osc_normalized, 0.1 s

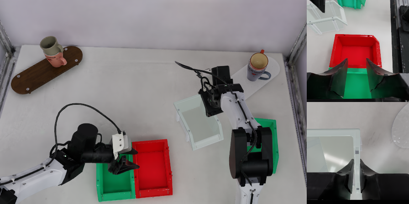R 464 -238 57, 40 18 -90, 41 -91 0, 10. L 239 15 134, 16 -93 -33, -98 -17 1, 41. Camera -179 -64 1196, 51 2 -86, 5 -100 0

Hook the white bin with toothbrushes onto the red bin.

[-0.003, -0.010, -0.007, 0.008, 0.010, -0.001, 1.00, 0.000, 0.000, 0.000, 0.000, 0.000, 0.000, 0.00]
